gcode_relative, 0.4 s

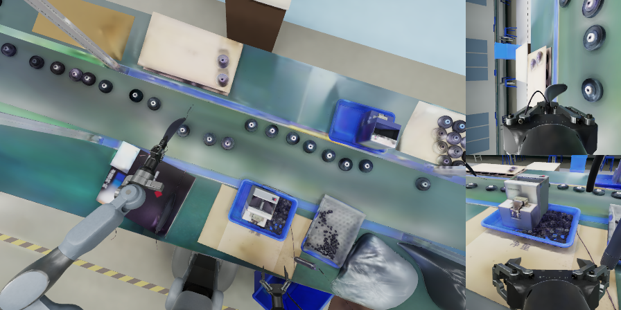R 301 -326 97, 78 23 -58, 27 -96 -1, 103. L 747 357 201, 90 -2 -43, -43 0 -90, 10. Camera 725 27 1082, 5 1 -100, 30 -95 0

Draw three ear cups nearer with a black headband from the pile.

T2 G91 G1 X-18.2 Y2.9 Z1.7 A-6.4 B0.3 C3.5 S0.0
